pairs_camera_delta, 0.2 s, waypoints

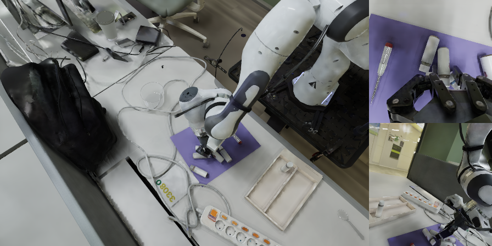R 125 124 998, 34 64 69, -65 69 -32, 36. Camera 983, -1 -46 -89

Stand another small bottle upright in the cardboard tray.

position x=+4 y=+4 z=-1 rotation rx=-1.5 ry=+0.1 rz=+0.5 grip=-1
